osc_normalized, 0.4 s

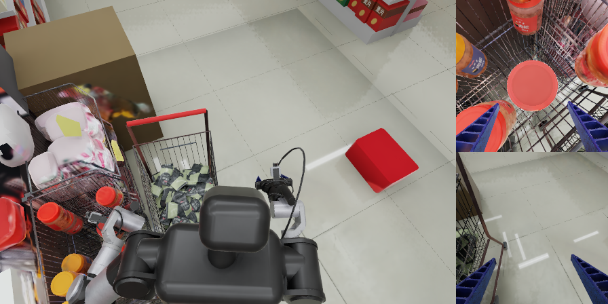R 442 -210 237, 80 14 -58, 18 -98 0, 103. L 187 516 159, 10 57 -81, 99 -17 0, 96. Camera -95 -5 1421, 49 0 -87, 4 -100 2

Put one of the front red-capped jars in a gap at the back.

[0.000, 0.000, 0.000, 0.000, 0.000, 0.000, -1.00, 0.003, 0.086, -0.111, -0.001, -0.003, -0.002, -0.87]
